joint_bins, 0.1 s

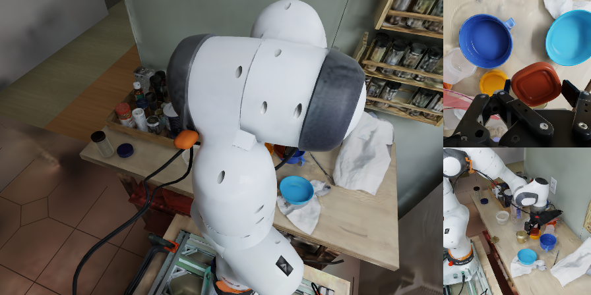R joints -26 -9 22 -147 8 137 -115, 423 -30 146, -5 4 -100, -97 -24 4, 77. Camera -202 -32 854, 60 22 -77, 35 -94 0

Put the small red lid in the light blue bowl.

127 124 125 123 129 130 127 109
